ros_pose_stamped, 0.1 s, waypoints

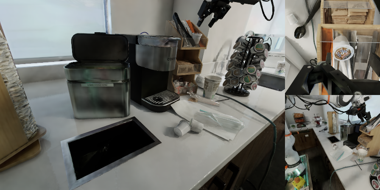R 700 -184 381, 53 -14 -83, 24 97 0, 69. Camera 267 487 351, 73 -54 -43, -58 -81 4
pose: {position: {x: 0.6999, y: -0.1840, z: 0.3810}, orientation: {x: 0.116, y: 0.951, z: -0.038, w: 0.285}}
gripper: {position: 0.0686}

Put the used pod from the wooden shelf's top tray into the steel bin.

pose: {position: {x: 0.7124, y: -0.1917, z: 0.3803}, orientation: {x: 0.118, y: 0.946, z: -0.037, w: 0.299}}
gripper: {position: 0.0683}
